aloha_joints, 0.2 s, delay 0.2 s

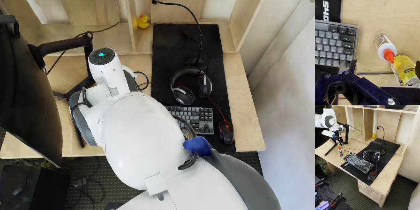R joints 22 14 3 -123 -1 138 19, 523 239 179, 2 1 -100, -8 100 1, 89. Camera 167 87 936, 45 0 -89, 0 -100 0
[0.376, 0.240, 0.051, -2.139, -0.011, 2.406, 0.330, 1.00]

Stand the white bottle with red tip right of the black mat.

[0.397, 0.290, 0.056, -2.063, -0.030, 2.357, 0.364, 1.00]
